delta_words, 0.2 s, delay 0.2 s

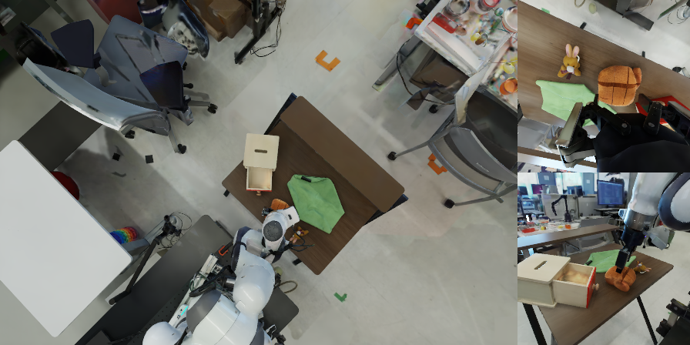R 94 1441 -14, 14 98 16, -92 7 37, 89. Camera 1517, 0 99 12, 100 0 0

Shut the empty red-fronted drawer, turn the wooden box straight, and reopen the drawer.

R up 3 near 2 tipaway 0
